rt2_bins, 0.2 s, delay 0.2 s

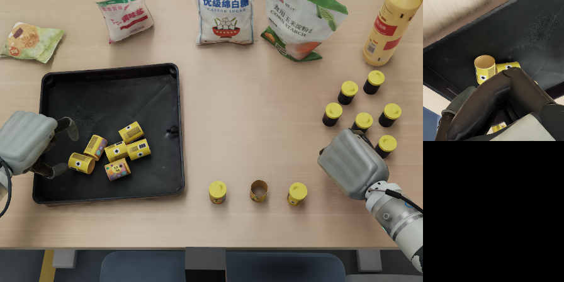R 309 -235 51, 24 -20 -95, 62 78 0, 25, tips -19 96 119, -35 118 143, -32 75 86, -48 77 74, -62 75 62. L 322 270 75, 10 -47 -87, 92 -29 26, 44, tips 4 90 125, 20 129 145, 21 76 82, 37 80 72, 54 79 61. Camera 6 -17 867, 39 3 -92, 2 -100 -3

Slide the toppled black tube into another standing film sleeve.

0 127 127 125 113 107 137 210 128 128 128 128 128 128 128 128 128 128 128 128 128 128 128 128 128 128 128 128 128 134 128 128 128 128 128 128 128 128 128 128 128 128 128 128 128
